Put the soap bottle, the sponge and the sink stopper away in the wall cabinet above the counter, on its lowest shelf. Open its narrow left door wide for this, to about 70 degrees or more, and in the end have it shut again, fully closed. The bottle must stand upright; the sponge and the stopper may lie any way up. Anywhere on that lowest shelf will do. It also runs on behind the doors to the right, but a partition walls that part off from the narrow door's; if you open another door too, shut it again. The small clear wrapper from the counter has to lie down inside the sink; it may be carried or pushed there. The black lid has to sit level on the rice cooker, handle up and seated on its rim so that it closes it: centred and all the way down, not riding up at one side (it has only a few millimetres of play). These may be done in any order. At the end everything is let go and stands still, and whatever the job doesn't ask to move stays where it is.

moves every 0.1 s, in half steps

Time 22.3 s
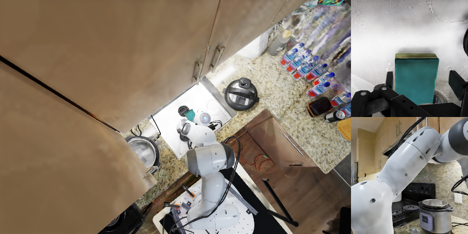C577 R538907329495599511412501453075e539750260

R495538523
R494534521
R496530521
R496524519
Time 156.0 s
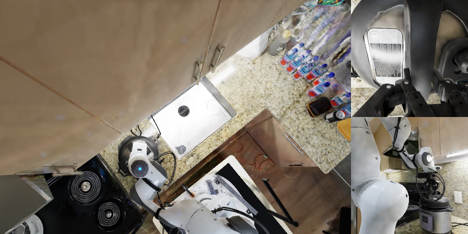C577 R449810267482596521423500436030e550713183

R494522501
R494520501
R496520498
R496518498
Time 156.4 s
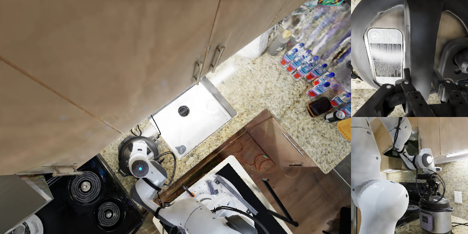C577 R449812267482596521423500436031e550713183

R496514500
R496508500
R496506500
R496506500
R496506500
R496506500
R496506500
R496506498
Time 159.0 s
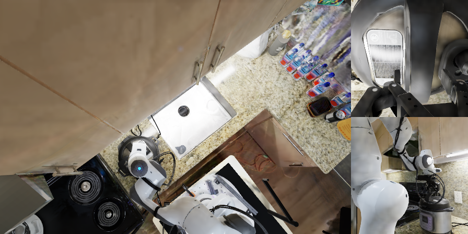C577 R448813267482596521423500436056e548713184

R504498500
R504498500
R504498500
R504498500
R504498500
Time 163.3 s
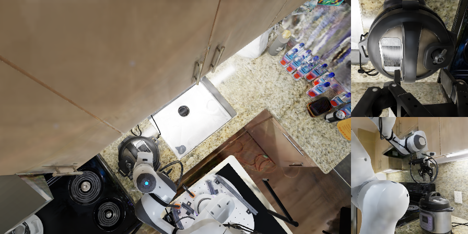C577 R458786255482596521423500436056e566718168

hold
hold
hold
hold
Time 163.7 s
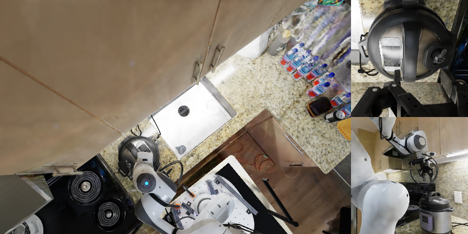C577 R458786255482596521423500436056e566718168

done
